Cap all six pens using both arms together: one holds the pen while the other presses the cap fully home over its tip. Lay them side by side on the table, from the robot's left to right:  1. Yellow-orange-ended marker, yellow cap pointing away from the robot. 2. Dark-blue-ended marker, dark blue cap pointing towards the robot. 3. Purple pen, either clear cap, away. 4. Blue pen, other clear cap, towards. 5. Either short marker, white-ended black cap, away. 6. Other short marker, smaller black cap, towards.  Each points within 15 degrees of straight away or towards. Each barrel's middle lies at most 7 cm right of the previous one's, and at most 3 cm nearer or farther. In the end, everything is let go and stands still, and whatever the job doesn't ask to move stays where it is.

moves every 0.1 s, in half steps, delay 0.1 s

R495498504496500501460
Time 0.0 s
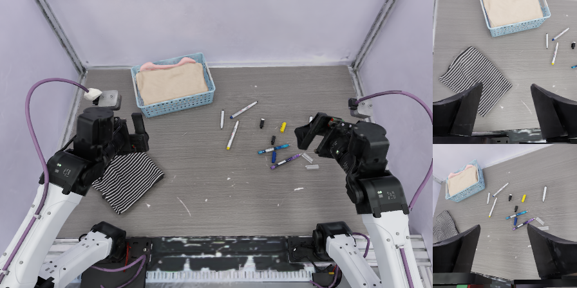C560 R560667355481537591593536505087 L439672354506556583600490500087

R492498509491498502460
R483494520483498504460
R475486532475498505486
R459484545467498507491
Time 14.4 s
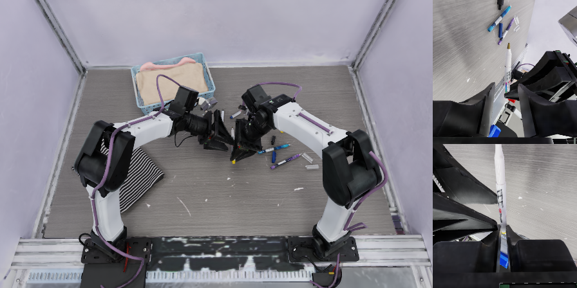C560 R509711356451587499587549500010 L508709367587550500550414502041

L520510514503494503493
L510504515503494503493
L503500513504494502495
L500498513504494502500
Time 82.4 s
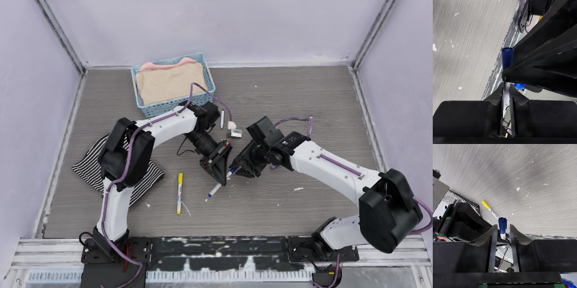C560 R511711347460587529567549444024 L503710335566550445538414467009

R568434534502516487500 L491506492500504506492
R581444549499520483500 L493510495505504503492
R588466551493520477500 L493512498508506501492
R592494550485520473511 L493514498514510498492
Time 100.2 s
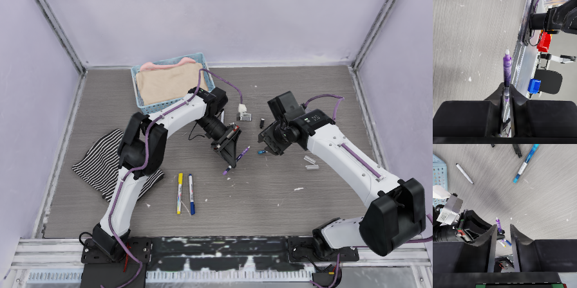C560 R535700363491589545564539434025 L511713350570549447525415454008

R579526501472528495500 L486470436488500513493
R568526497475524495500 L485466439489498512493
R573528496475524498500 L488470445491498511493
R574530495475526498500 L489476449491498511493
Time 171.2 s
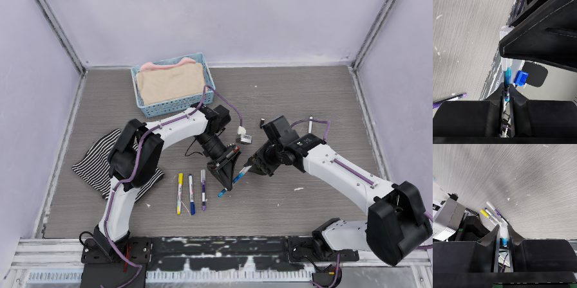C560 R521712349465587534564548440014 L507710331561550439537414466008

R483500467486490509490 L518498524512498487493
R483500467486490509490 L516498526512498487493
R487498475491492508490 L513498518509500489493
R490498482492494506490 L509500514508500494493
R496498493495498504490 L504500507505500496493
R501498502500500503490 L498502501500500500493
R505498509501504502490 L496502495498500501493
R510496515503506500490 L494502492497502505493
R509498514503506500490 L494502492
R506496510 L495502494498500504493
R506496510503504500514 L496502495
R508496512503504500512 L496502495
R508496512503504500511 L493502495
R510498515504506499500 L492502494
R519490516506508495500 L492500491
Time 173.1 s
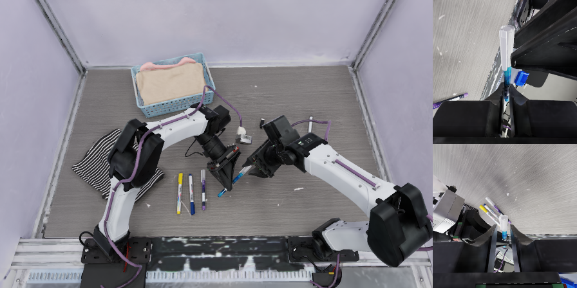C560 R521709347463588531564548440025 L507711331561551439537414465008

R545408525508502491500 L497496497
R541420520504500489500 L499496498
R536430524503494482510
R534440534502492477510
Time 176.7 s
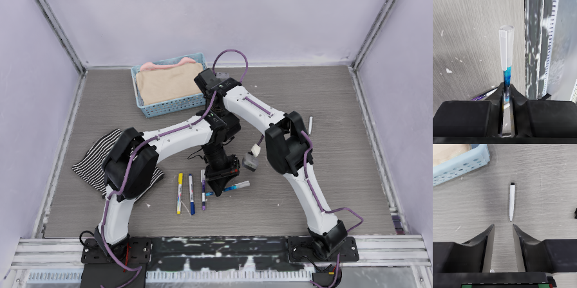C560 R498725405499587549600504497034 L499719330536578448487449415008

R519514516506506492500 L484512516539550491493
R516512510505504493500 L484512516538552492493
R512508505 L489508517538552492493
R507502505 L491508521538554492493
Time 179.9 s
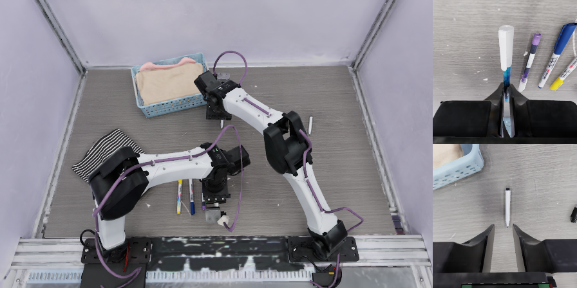C560 R499727407503585552600500495034 L494729341500600498400500493008

L503504503
L500504503
L498506501
L497506500
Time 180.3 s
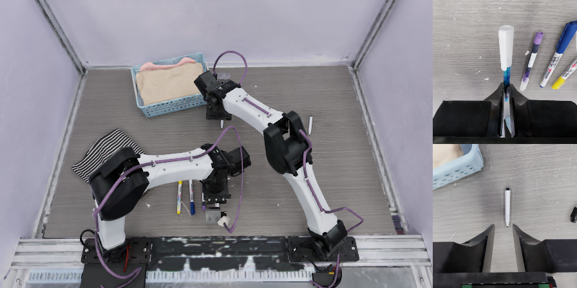C560 R499727407503585552600500495034 L495729341500600500400500494008

L499504498
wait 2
R504506502
R508514504
R510528505
R512540505
R511538504
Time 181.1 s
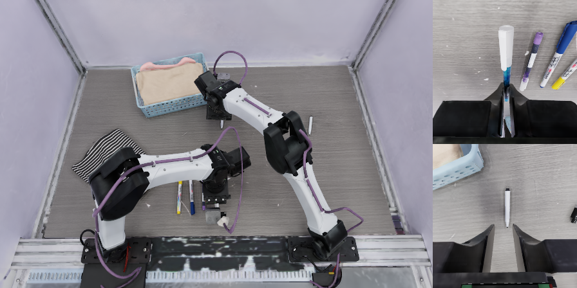C560 R500728407503585552600500495034 L495729341500600500400500494008

R508538504
R501534504
R500538503
R502540499
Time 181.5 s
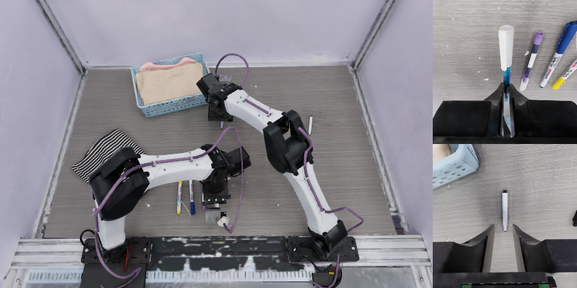C560 R501731408503585552600500495034 L495729341500600500400500494008

R502542499
R503542497
R503544497
R505548496
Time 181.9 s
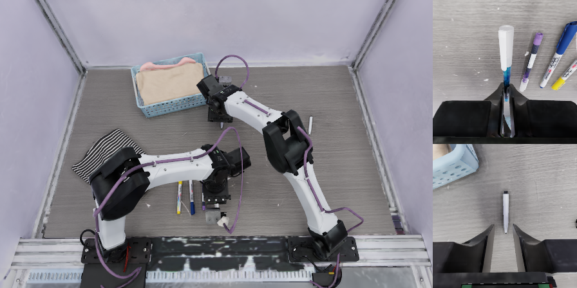C560 R500732408502585553600501495034 L495730341500600500400500494008

R503546495
R505544493
R505540496
R505538493
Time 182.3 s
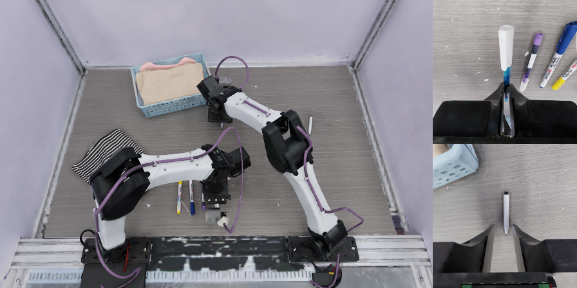C560 R500733408502584554600501495034 L495730341500600500400500494008

R505540493
R506540492
R505536493495500497500
R505524496
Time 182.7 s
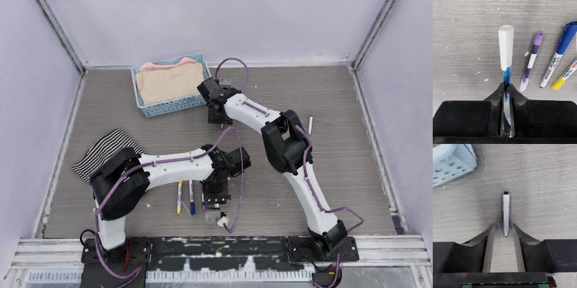C560 R501736408502585553600500495034 L495730341500600500400500494008

R502512499
R502512499
R502512499
R502512499
R502510499
R502510499
R502510499
R502510499
R502510499
R502510499
R502510499499502498466 L500508500
R502510499499500498466 L500518500
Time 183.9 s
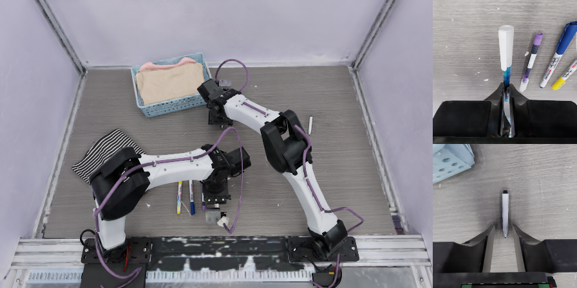C560 R501737408503585553600500495029 L495730341500600500400500494008

R500510497497500500477 L500530500
R496510495497500503493 L501538502
R495510494497500503493 L505538503
R495510494497500503493 L510534505502500496493
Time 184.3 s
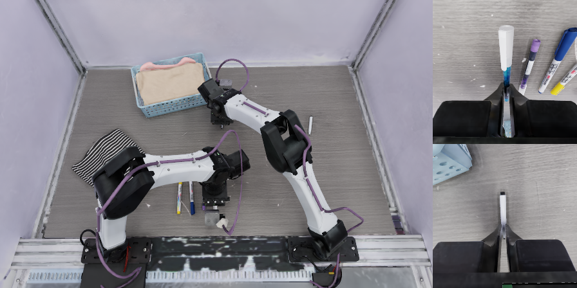C560 R502737408504584553600499495008 L493734340497600498400497494008

R496498495 L511522507
R496484495 L511512507
R498456494 L511504507502500496520
R498428494 L510502505502498496520
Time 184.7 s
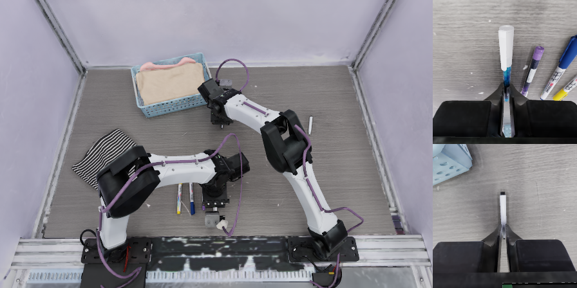C560 R501737408504585553600499495008 L493737340497600498400497494008

R508404478491496508493 L510502505502498496518
R517382467488494513493 L512502505
R525372458487492519493 L512502505500500494500
R530352449489490525493 L512494505500500494500
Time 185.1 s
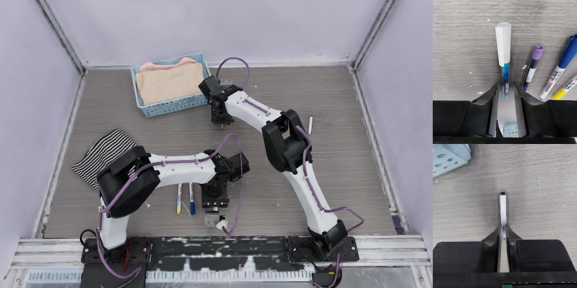C560 R502735406502589546600500496008 L493737340496600499400496494026

R519360460497490521493 L512494505
R519368448495488522493 L511486504
R519382439492486525493 L507478502
R521408441490488519493 L507478502
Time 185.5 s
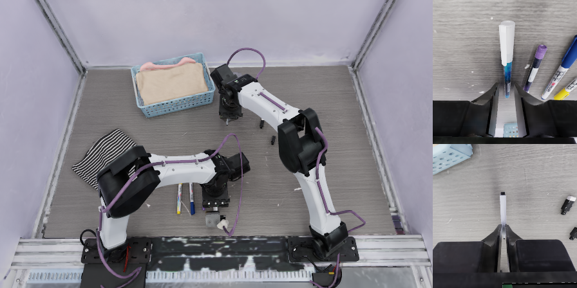C560 R506723402492591541599510498008 L494737341498600499400497494027

R520404428491486523493 L510462505499498493500
R522396429493484529493 L511446509498496491500
R527396414490482532493 L512432511498494488500
R520392412493482538493 L517428520495488478500
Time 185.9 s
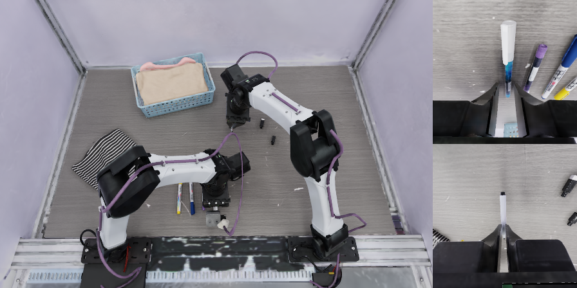C560 R510719392482593531598518501008 L494736341498600499400498494027

R516398408494482542493 L518428527495482470500
R511414407494482536493 L515436530494480468500
R500430413495482538493 L522438539495478460514
R490442422499482540493 L532440544493476451514
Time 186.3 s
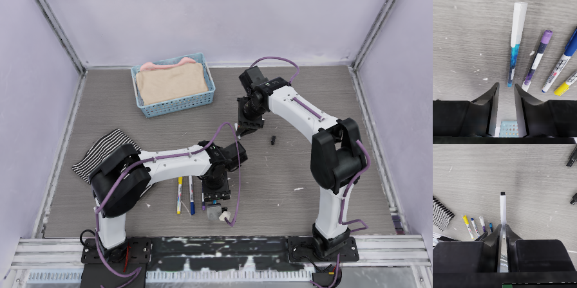C560 R515712379468592522595532503008 L495731344507600496401506487028

R482460442503484534493 L537438553493474443510
R476468463508488528493 L536436558495474439500
R473460489512492521493 L532436557497476437500
R479454497514494517493 L532436557497478437500
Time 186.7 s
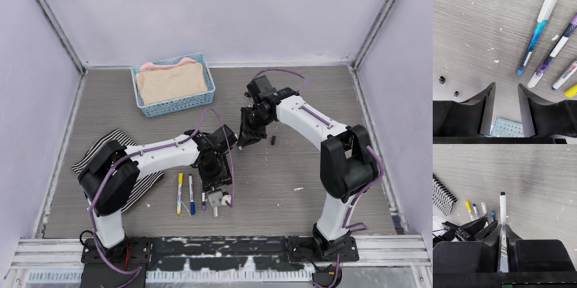C560 R515714370457589515590543505008 L498726352528596495407526474040

R486448502513496512493 L533430561500480435500
R489450499512496511493 L531424565503482432500
R492452496511496509493 L528418568506484432500
R492452496511496509493 L527410569509486430500
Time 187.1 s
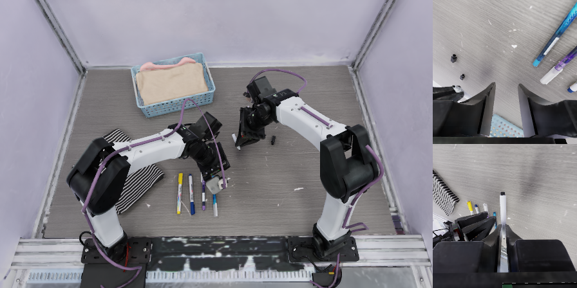C560 R514714371455588515589545506008 L499723360551586498420547463040

R493452498511496509493 L527418551509492445500
R495460497511498507493 L525418545511494448500
R496474498507498505493 L522420539511498451500
R499492498 L515422540512496453500
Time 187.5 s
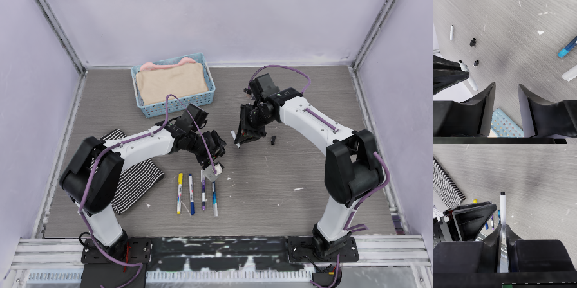C560 R513708371451585519587548509008 L500718368568573504434563459040

R499506498 L509430532510498463500
R499510498 L513430531512498464500
R500510500 L518432524513500466500
R500510500 L517436523511500467500
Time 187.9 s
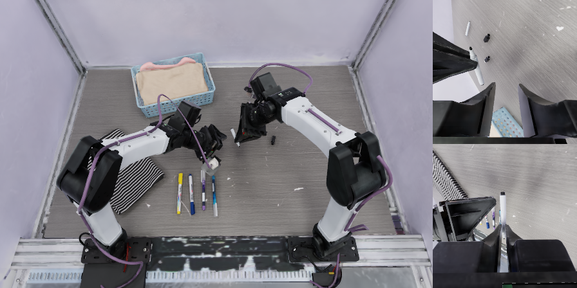C560 R513706371450585520587549510008 L501714373577563507444572459040

R500508500 L511440522512500471500
R500508500 L514446520511500475500
R500508500 L517456514509500479500
R500508500 L520464512506500482500
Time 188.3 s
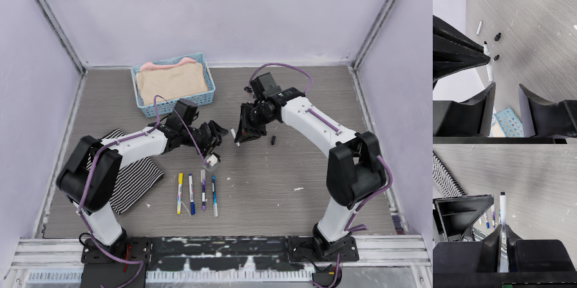C560 R513707371450585520587549510008 L502711375582556510451578461040

R500506500 L519470507506502485500
L515476506505502488500
L508482504502502490500
L507484502501502492500
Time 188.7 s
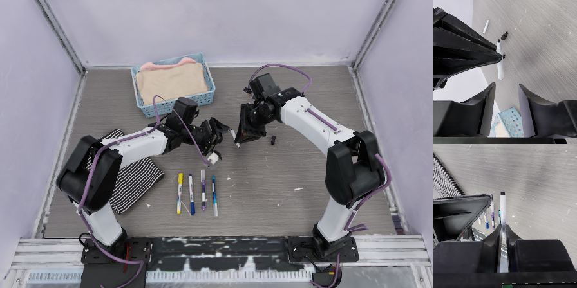C560 R513708371451585519587548509008 L504709377584553512455581463040

L506486500501502492500
L506486500501502492500
L504488499502502493500
L502492499
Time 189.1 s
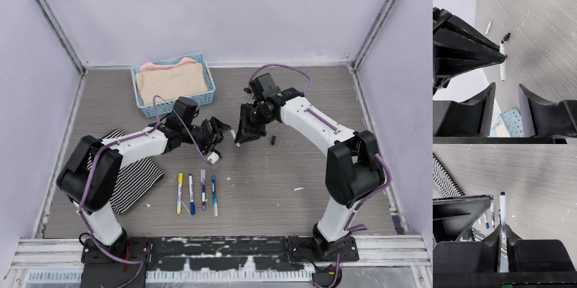C560 R513708371451585519587548509008 L504708377585551511456582463040

L502494499
L500494500
L500496500
hold
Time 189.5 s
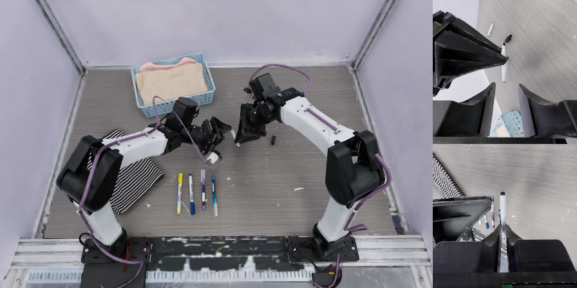C560 R513708371451585519587548509008 L505708377586549511457583463040

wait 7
L507502502
L515504503
L525510505
L533514508
L539520512
L538520517
L529508522503496500494
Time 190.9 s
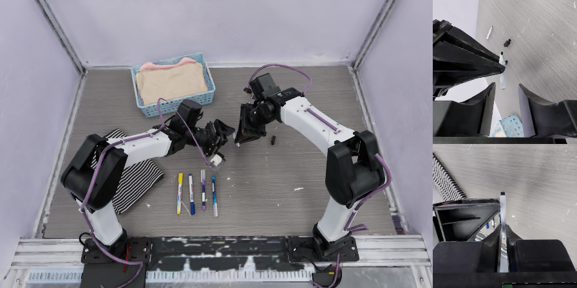C560 R513708371451585519587548509008 L508710375586550509457582463040

L521494524504494499494
L515488524506496498495
L512488521504496499500
L512490521506496500500
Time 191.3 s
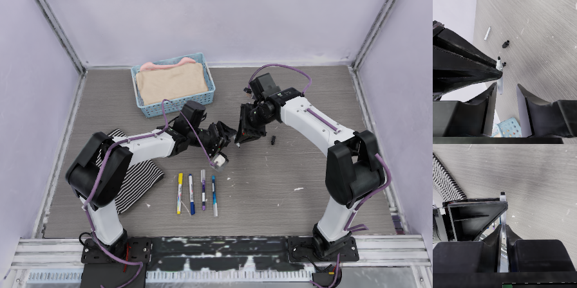C560 R513708371451585519587548509008 L510712376586550509457582462035

L513490518506496500500
L510494515504498499466
L506502508501498502466
L501504504500498500478
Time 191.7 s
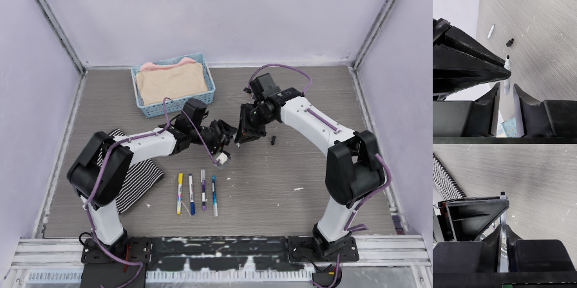C560 R513708371451585519587548509008 L511710378586549511458583463015

L500502503500500500493
L500502503500500500493
L500502503500500500493
R497500497500500500519
R496498498498500501519
R496498498498500501517
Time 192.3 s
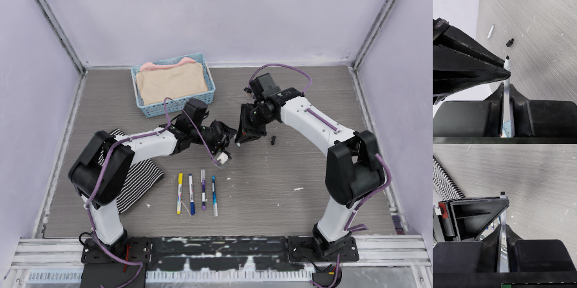C560 R513708371452585519588547510016 L511711378586549511457583463008

hold
R506490498 L499494498
R513482497 L499494498
R526462497 L499494498
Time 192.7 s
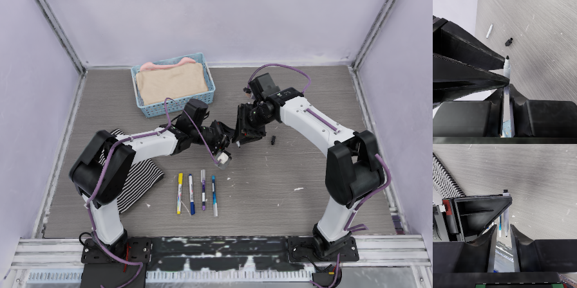C560 R513707370451585519587548510025 L511711378586550511457582463008

R537442500502502499500 L500494497
R550436526502508490500 L502496496497500500493
R560436549504514483500 L500500494494500500493
R558450556503516479500 L500500494493498501493
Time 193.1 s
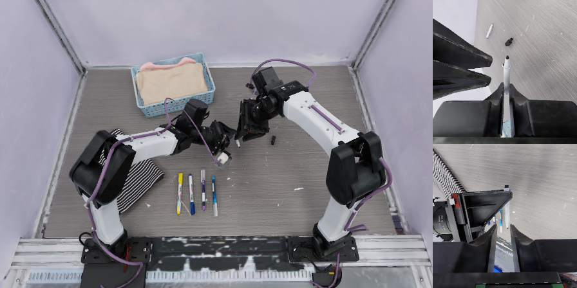C560 R515700372452585519588548509025 L511711378586550511457582463008

R560494565497518471514 L501504492486498502493
R563532565489520462514 L501508489481496503493
R565546568488522461510 L501512486477496504493
R568552571492524460500 L499522480470496505493
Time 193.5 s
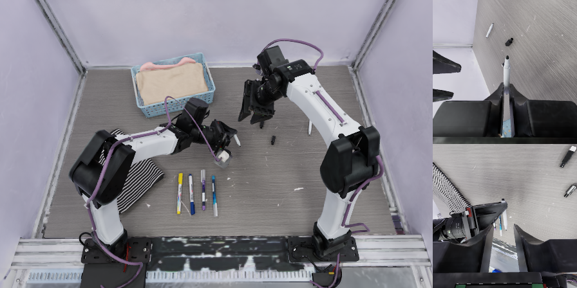C560 R520695383460589524591540503038 L511711378586550511458581459008

R568550571495524460500 L498530473464496507493
R568550571496526461500 L500534469461496507493
R566560572497526463500 L500540466457496508493
R568570565497526463500 L499544462454494507493
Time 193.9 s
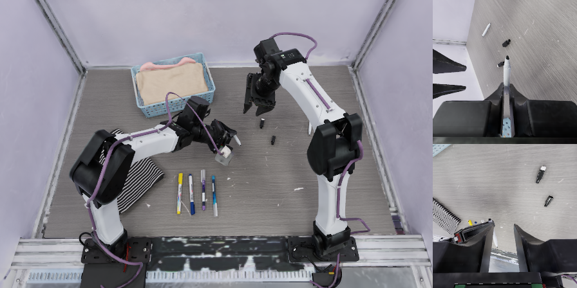C560 R525700394475594525596527495039 L511712377585552509459576449008

R569574563497526463500 L501542460452494509493
R565578558499524464500 L499540456450494509493
R562580555500524466500 L501536455450494509493
R560576546500522469500 L499534456452494509493
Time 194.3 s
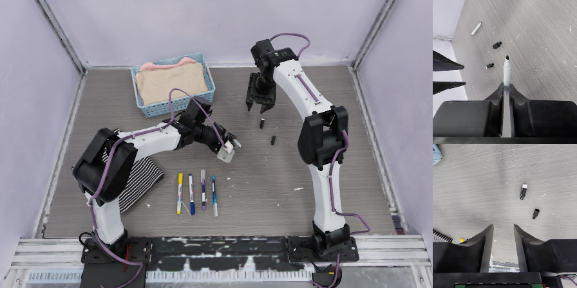C560 R530711403490596525598513487039 L511715375584555503460565435008

R553576541502520475500 L497538450447494511493
R548576538506518479500 L498538444442492512493
R540566529507514484500 L497538440438490513493
R535562520507512486500 L493536436435488516493
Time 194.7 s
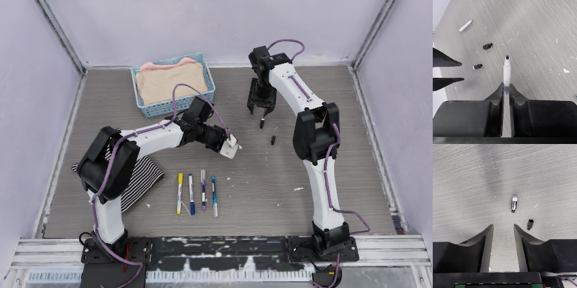C560 R534721407500597524598505482039 L511718372582557497462549422008

R532550513504510489500 L493532433433488517493
R529538512502510490500 L491530434433488517493
R527526511502508490500 L492528431433486517493
R529522510502508490500 L489526428432486518493
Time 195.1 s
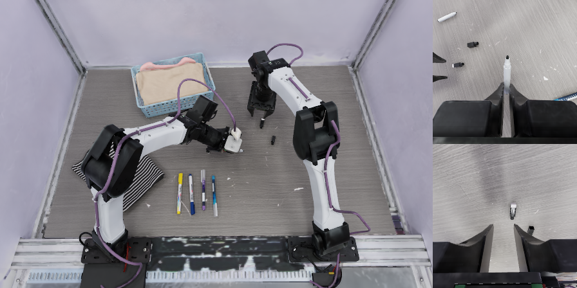C560 R535725408501597525598504481039 L511720366579560489467526409008

R529522507501508489500 L489522428432486518493
R529522507501508489500 L490516430433486520493
R527520504499508490500 L490512430433486520493
R521518500498506494500 L489510428432486521493
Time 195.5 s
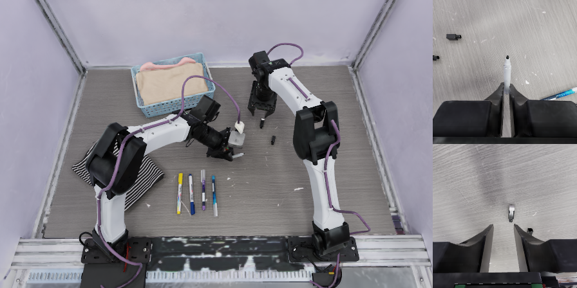C560 R536726409504596527598502479039 L510722361576561480474501403008

R512510498 L488506427433484523493
L488504427433484523493
R497498500 L488500427434484524493
R494498500 L490496430434484524493
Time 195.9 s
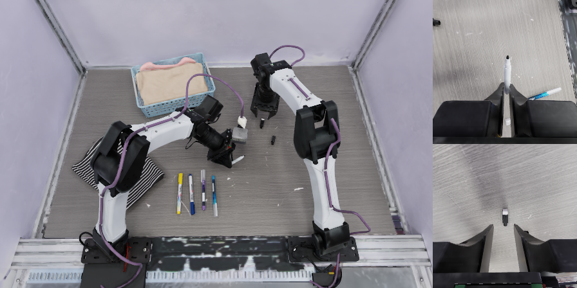C560 R539728409507596525597499477039 L509722355573562471484475405008

R496498498 L489492431434484524493
R497498500 L489490431433484526493
L489486431434482527493
L490484432434482527493
